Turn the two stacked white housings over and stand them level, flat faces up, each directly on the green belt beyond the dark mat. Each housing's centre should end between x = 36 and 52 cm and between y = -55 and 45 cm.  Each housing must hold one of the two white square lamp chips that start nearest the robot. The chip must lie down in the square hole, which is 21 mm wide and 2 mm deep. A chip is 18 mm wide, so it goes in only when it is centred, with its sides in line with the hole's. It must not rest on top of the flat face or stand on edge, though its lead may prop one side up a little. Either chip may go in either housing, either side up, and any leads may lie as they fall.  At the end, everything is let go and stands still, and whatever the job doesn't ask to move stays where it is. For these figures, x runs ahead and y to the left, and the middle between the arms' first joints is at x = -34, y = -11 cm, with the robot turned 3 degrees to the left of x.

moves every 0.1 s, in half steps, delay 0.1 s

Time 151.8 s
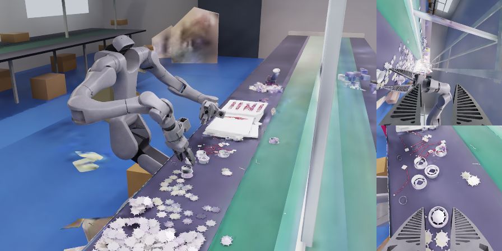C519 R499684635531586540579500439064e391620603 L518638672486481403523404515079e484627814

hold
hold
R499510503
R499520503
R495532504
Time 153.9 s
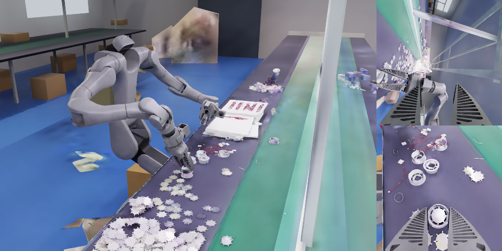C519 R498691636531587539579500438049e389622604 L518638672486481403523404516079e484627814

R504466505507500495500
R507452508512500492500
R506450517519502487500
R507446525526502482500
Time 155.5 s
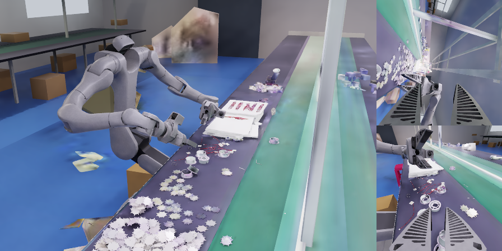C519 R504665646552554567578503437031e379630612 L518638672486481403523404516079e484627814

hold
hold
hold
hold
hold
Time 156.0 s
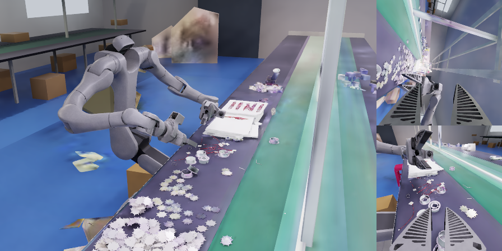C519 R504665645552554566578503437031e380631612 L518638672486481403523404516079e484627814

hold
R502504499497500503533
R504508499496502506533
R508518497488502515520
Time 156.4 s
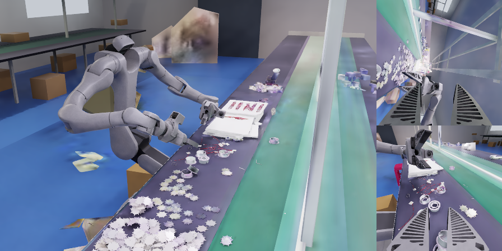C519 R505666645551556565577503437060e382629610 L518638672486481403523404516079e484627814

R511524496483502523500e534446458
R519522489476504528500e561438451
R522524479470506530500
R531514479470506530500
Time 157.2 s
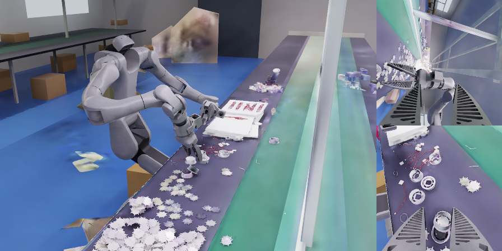C519 R508682642522589540570514430063e410619603 L518638672486481403523404516079e484627814

R520512495491502505500e535480496
R506520498e510482492
R505508490
R500506494
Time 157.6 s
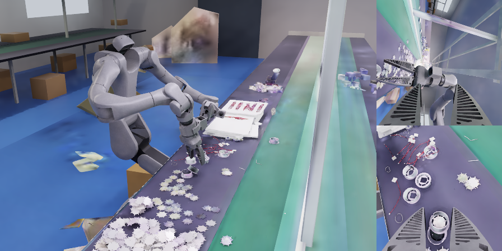C519 R510685642520591536569512429063e417617602 L518638672486481403523404516079e484627814

R497506499
R496506501
R497504503
R497504503
R496504501
R496504501
R498504501
hold
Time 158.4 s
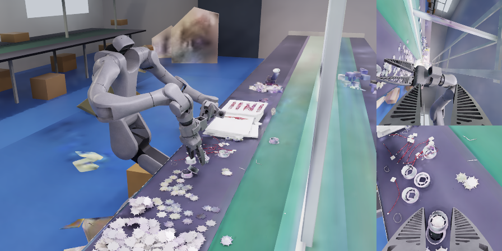C519 R510685641520591536569513429063e416617602 L518638672486481403523404516079e484627814

hold
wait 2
R497510499
R492522496
R487530492501502502500
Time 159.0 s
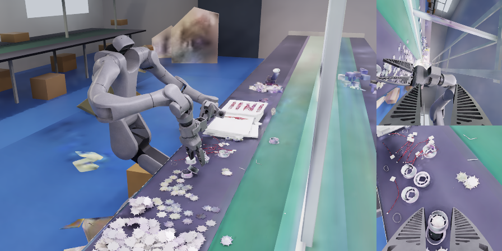C519 R509688641520591536569513429063e415617602 L518638672486481403523404516079e484627814

R483532489
R488524491
R491516493e487492494
R497506497e494488494
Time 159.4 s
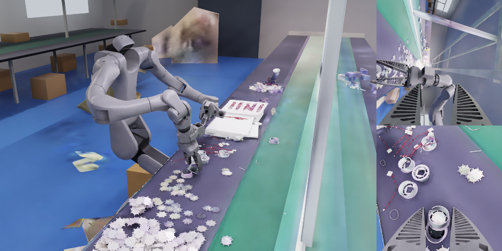C519 R506693640519591536569514429063e412618602 L518638672486481403523404516079e484627814

R504496492
R505494496499500498495
R502496499500500500495
R501498497500500500492
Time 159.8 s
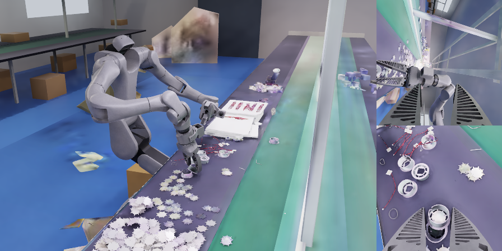C519 R506693640519591536569514429060e412617602 L518638672486481403523404516079e484627814

R501498497500500500492
R502498499500500500492
R502498499500500500492
R499500498500500500492
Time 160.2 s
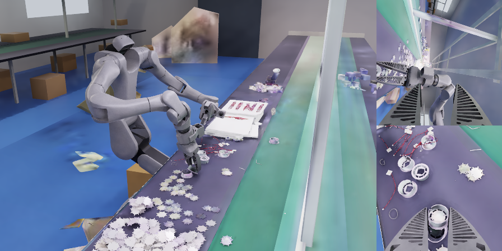C519 R507693640519591536569514429049e412617602 L518638672486481403523404516079e484627814

R499502498500500500495
R500502500500500500495
R500500500500500500506
hold
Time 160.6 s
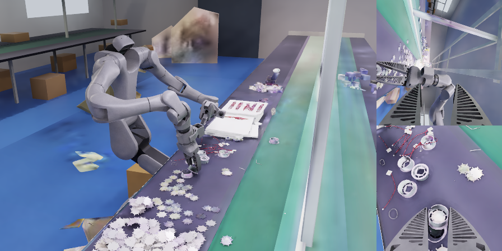C519 R507693640520591536569514429048e412617602 L518638672486481403523404516079e484628814

R501494502 L499502498496500501500
R501486502 L499502498493500505500
R504466505504500494500 L497508499490502508500
R507452508509502490500 L496510499489502510500
R505452509517502483500 L497508497489500510500
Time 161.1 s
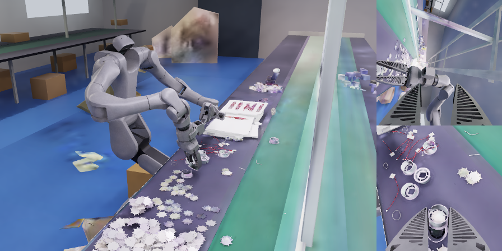C519 R508686641523589539569514429048e408615601 L518638672486474404528406522079e484630811

R503452514526502476500 L497506497490500508500
R495460515529502473500 L497508499495500504500e506500492
R491466512530504472500 L497506499e509490501
R491468512532504472500e406464504 L504502501
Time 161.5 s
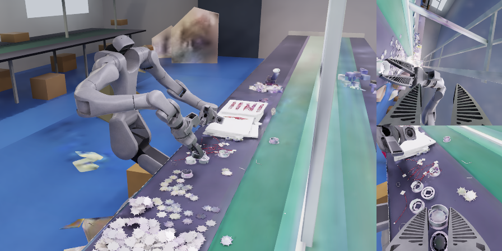C519 R510675645538575554571514431048e396611599 L517639671487469406532409526079e484632808

R491468510532504470500e418488514
R482478521535504473500
R478478529539504471500e432540530
R481476526541504471500e443582543
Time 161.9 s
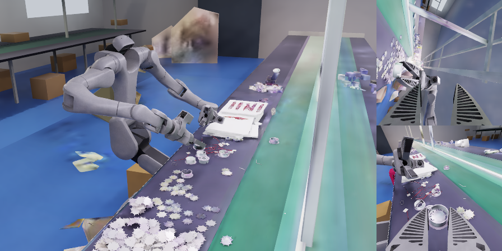C519 R512662647556548567573510432048e381610602 L517639671487469406531408526079e485631809

R483478525539504473500 Le510488503
R501456521537504468500 Le510486503
R505448520537504466500e488600562 L504498501
R510442516534504465500e500598566
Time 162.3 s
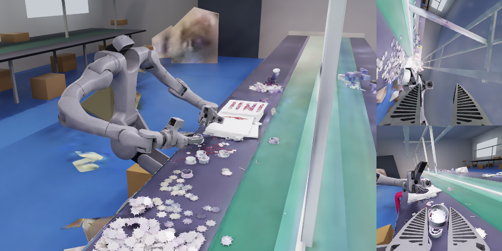C519 R510656652564517575574513434048e375626612 L517639671487469406530408526079e486630809

R512438515536506464500
R511436513534506465500
R509436514536504464500
R509436514536504464500
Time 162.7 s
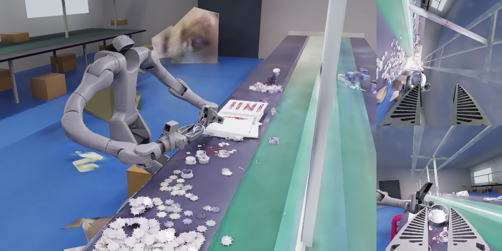C519 R511645656566484574576511435048e378643625 L517639671487469406530408526079e487629809

R513436512536506464500 Le510488503
R510440511531506468500 Le510488503
R510448509528504471500e545534548 L505494502
R506462504521502480500e533520527
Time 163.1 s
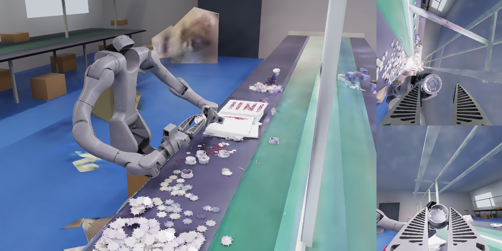C519 R512637659562458566576509436048e384652636 L518639671487470406530408526079e487628809

R506472498512502487500
R504482499506502494500
R504492499
R503496497
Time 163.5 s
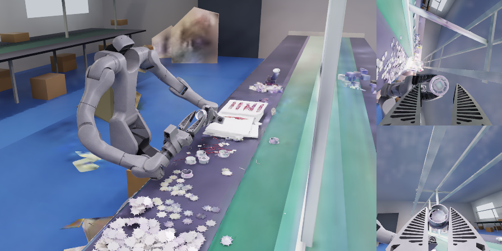C519 R512632659558448562576508436048e388655640 L517639671487469406531408526079e488628809

R501496497
R502496499
R502496499
R501496497
R501496497
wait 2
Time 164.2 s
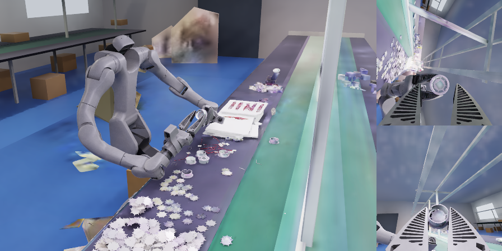C519 R512632659558448562576508435048e388655640 L517639671487469406531408526079e488628809

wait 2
L499496490
L496492482
L492488467
L491484457
L492484458
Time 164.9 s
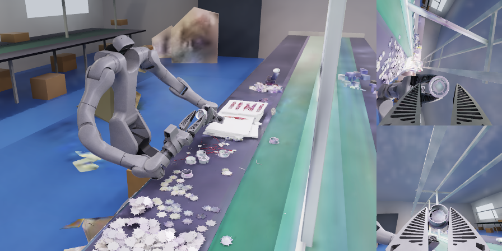C519 R512632659558448562576508435048e388655640 L517637667488469406531408526079e488629808

L494488466
L496494478
L497496486
L497500492
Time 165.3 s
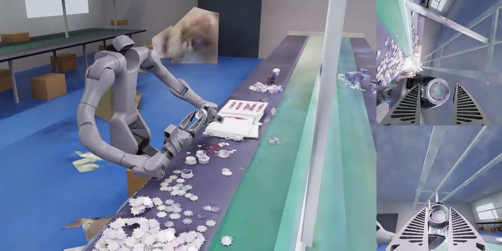C519 R512632659558448562576508435048e388655640 L516634661488469406531408526079e489630806

L499502496
L499504496500500500495
L497504497502500499495
L499506498502500499492
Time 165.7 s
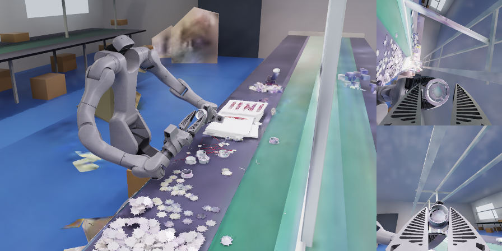C519 R512632659558448562576508435048e388655640 L516634661488469406530408526074e489630805

L498506501503500501492
L500504500501500502492
L497502499500500500492
L497502499500500500492
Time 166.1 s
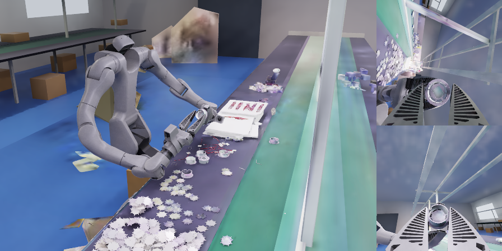C519 R512632659558448562576508435048e388655640 L516634661488469406531408526061e489630806

L500502500500500500492
L500500500500500500492
L500500500500500500495
R500502500500500500516 L500500500500500500495
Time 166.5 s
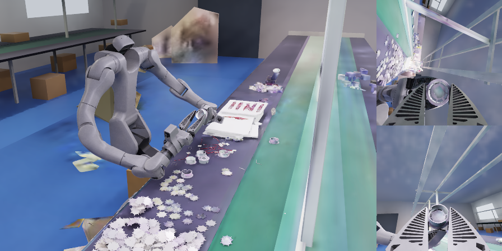C519 R512632659558448562576508435048e388655640 L516635661488469406531408526057e489630805

R498500501500500500516 L500500500500500500506
R498500501500500500512
hold
R495500493e493490481 L504502505
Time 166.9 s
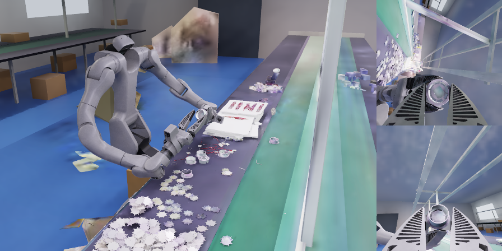C519 R512632659558448562576508435063e388655639 L516635661488469406531408526057e489630805

R492496488e489486474 L509506507501500497500
R485500482492500503500 L523518511502500489500
R481504477487498507500 L538524512504500482500
R480522473480498516500 L555528506507498472500
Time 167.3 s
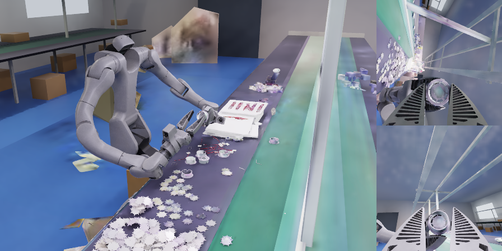C519 R510631656559450563576507435063e385651634 L518638662486471405527407524057e490629804

R481540477472498523500 L566530500508496463500
R483556481464496530500 L573530496509496459500
R484564484461496533500e455414420 L575530495510496456500
R482566485460496531500 L572532494517492458500
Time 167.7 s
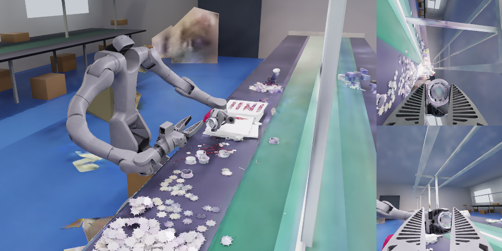C519 R508639650565477572575506434063e377639621 L532648663481484403497401517057e497623798

R480568486458494532500 L573530491519490459500
R482568485459494534500 L568534495524488460500
R480570486459496534500 L568532495526488461500
R478574486461496533500e489430470 L564534496530488464500
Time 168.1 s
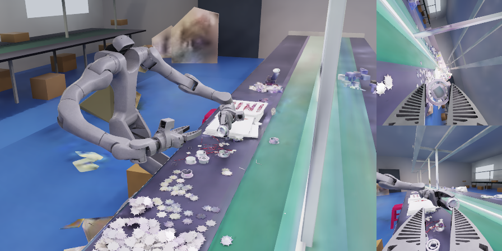C519 R506648646566506575575503434063e373623610 L543655661486502401473404502057e501619797

R475580490461494535500e494452483 L564530496530486466500
R476578487464496536500 L561528498533488467500
R476574487461496535500 L558530496534488471500
R474576486461496535500e513478489 L558526496536488475500e507490495
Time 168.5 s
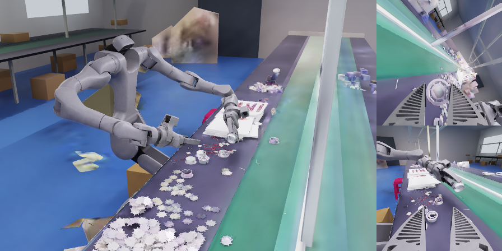C519 R504660642559541570576500436063e373611605 L555664661498527404454414477057e502615800

R476574485463498534500e521484488 L556524495538488476500
R488554479461498529500 L546526492538490476500
R490550478459496529500 L546522492538490476500
R487556481463496528500 L546524492539492480500
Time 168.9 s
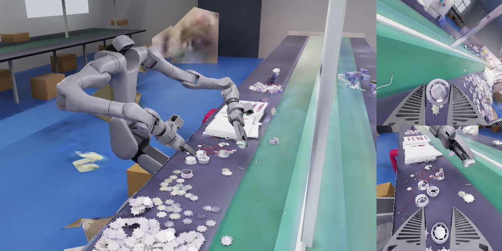C519 R497678639541573555578503437063e379606602 L568672661515554417443436448057e505611795

R506536475464496519500 L546520492540494482500
R526520476472498510500e556542495 L548518492542496481500
R532516482478498504500e549562506 L548516492543496483500
R536498500490498497500 L548514492543496483500
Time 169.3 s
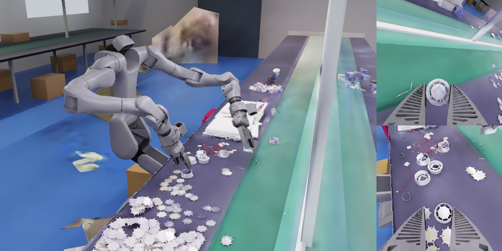C519 R496688635531586540578501438063e386609600 L577679661525574438440462430057e510605782

R517506507 L548514492543496483500
R505506502 L543516491541498483500
Re500532513 L541518490539498484500
Re501536515 L533528491528498488500
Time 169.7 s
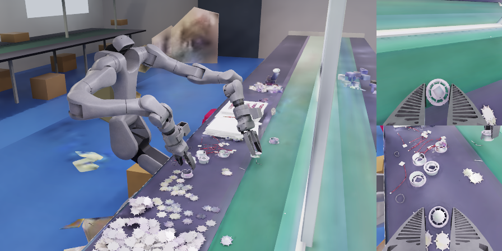C519 R499689635531586539579499439063e389615601 L584684661534585459439487422056e513596764

R493508509 L522536490519498493500
R496504506 L509542495509498497500
L501536496
L496530501
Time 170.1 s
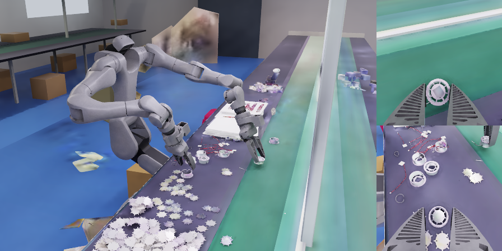C519 R498689636531586540579500438063e389619603 L588693660538587470439499421056e510591749

Re501518508 L494526508
Re499518509 L496514506
R499502504 L498508505
L498506507
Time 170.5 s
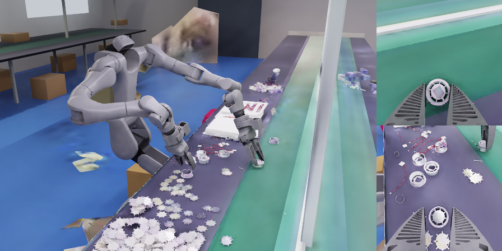C519 R498689636531586540579500439063e390620604 L587696660538587470439499421056e510593750

L500506506
L499506504503500501516
L499504504503500501516
L499500504502500499511e501504504
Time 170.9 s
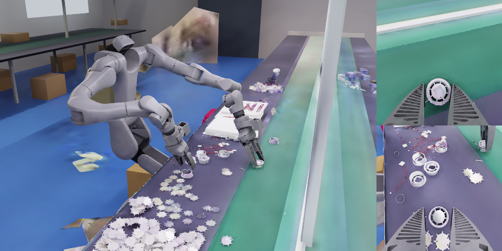C519 R498689636531586540579500439063e390620604 L587697661538588470439499421069e510594750

L501496502e501506508
L499484503
L501466502
L501452497
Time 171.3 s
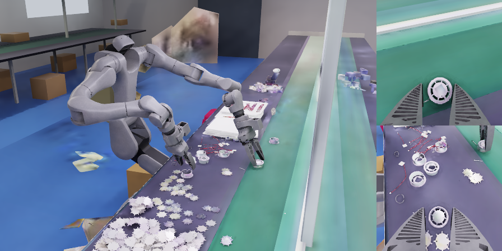C519 R498689636531586540579500439063e390621604 L587694662538588471439500421071e510593751

L501452496
L501468496
L499484496
L499494498
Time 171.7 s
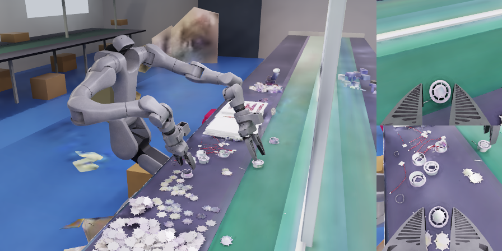C519 R498689636531586540579500439063e390621604 L587689662539588471439501421071e511592752

L499496496
L497496497
L497496497
hold
hold
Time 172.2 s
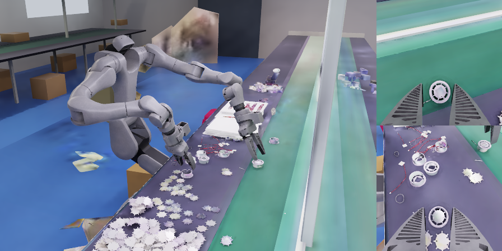C519 R498689636531586540579500438063e390621604 L587688661538588471439500421071e511592752

hold
R500510500 L499512496503500497500
R500518500 L498522494509500495500
R499528503 L501534496512500492500
R499534504 L504534494510500492500
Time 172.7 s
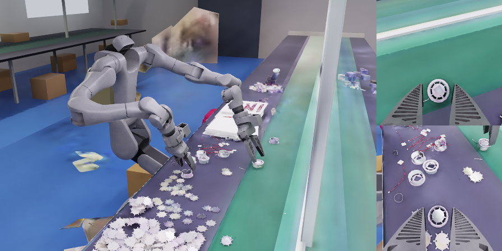C519 R498692635531586539579500438063e389622604 L586692660540588475439505421071e510592748

R499528504 L506526498505500496500
R501518504 L504516499
R501510502 L509504501
R501504502 L507500502
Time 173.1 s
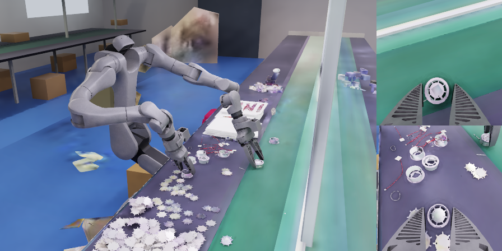C519 R498696636531586540579500438063e389623605 L586696660541588476439507421071e508592744

R501502502500500500495 L507498502501500497495
R501502502500500500495 L507498502501500497495
R501502502500500500492 L507498502501500497492
R503502501499500498492 L510500503501498497492
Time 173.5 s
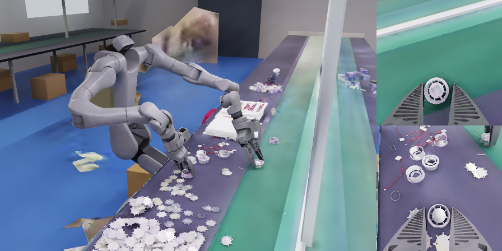C519 R498696636531586540579500438056e389623605 L586696660541588477439508421063e508592744

R503500501499500498492 L507500502499498498492
R499500503502500499492 L503498501499500498492
R501498502502500499492 L500500500500500500492
R500500500500500500492 L497502499500500500495
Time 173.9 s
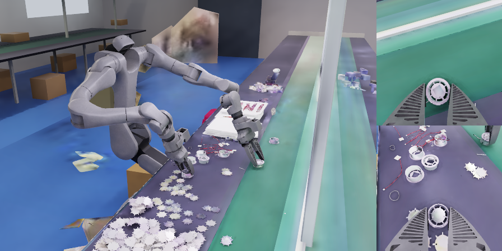C519 R498696636532586539578500438049e389623605 L587696660542588477439508421057e508593744

R499498503500500500495 L499500498500500500495
R501498502500500500506 L500500500500500500506
R500500500
hold
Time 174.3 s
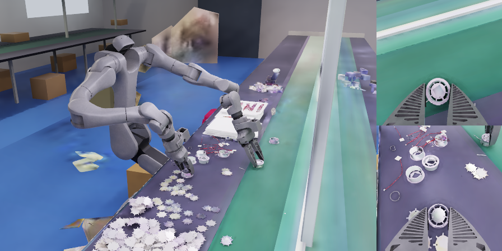C519 R498696636532586540579500438049e389623605 L587696660542588477439509421057e508592744

hold
L498494494
L499486490
L496486472497500503500
L492490458494500506500
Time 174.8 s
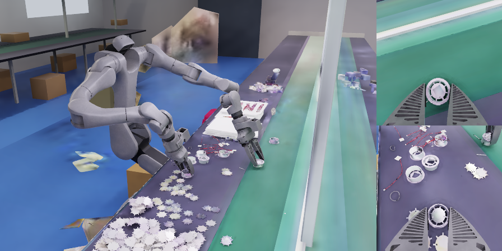C519 R498696636532586540579500438049e389623605 L586695658541588476439507421057e507591741

L494496466
L494500477496500501500
L495506491e501508502
L497508503
